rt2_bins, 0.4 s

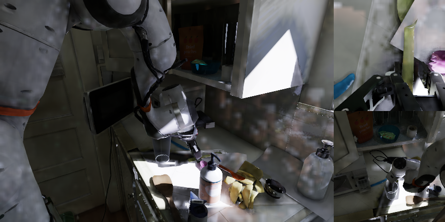R 598 1 15, 28 -17 -95, -52 -85 0, 32. Camera 38 -394 511, 65 66 -38, 71 -71 -3

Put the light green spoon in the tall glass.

0 128 128 128 128 128 128 163
